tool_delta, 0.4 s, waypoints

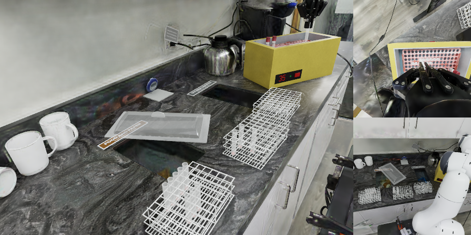R 530 193 1050, 2 100 -3, -94 1 -33, 12. Camera 414, -3 49 87, 100 7 0

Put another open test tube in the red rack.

R492502514499497497489
